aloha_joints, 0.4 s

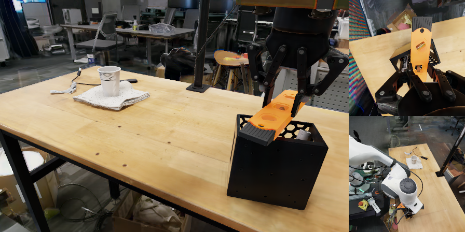R joints -34 7 -3 -115 1 122 -29, 454 -351 175, 0 0 -100, 17 99 0, 41. Camera 66 -368 327, 78 43 -45, 49 -87 3
[-0.600, 0.115, -0.061, -2.008, 0.012, 2.122, -0.505, 0.47]

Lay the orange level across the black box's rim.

[-0.600, 0.126, -0.061, -2.019, 0.012, 2.146, -0.503, 0.01]
